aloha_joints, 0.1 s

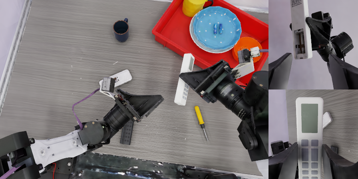R joints 13 67 53 -17 -24 51, 314 -135 244, 67 57 -47, -4 -61 -79, 35. L joints -58 98 27 84 -18 -90, 245 -52 239, 75 -62 22, -12 19 97, 58. Camera 145 1 756, 22 2 -98, 13 -99 0
[-1.012, 1.706, 0.473, 1.466, -0.311, -1.562, 0.66, 0.218, 1.161, 0.929, -0.304, -0.420, 0.885, 0.40]

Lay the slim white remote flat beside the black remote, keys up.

[-0.904, 1.636, 0.434, 1.379, -0.103, -1.426, 0.66, 0.360, 1.134, 0.876, -0.389, -0.195, 0.818, 0.24]
